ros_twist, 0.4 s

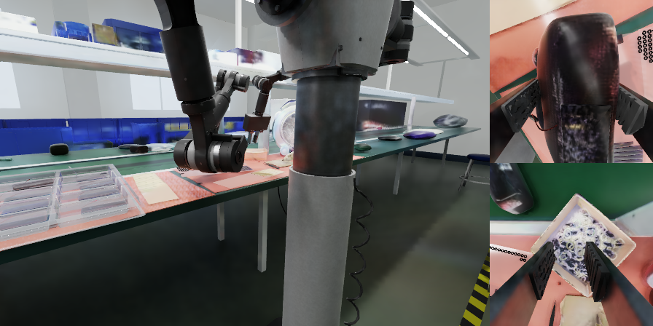R 545 -208 96, 35 0 -94, 0 -100 0, 32. L 362 178 80, 11 23 -97, 90 -45 0, 68. Camera -361 573 237, 76 -61 -21, -63 -78 0

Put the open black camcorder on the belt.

right_twist: {linear: {x: 0.000, y: 0.000, z: 0.000}, angular: {x: 0.00, y: 0.00, z: 0.00}}
right_gripper: {position: 0.032}
left_twist: {linear: {x: 0.103, y: -0.038, z: 0.003}, angular: {x: 0.09, y: -0.11, z: -0.21}}
left_gripper: {position: 0.028}
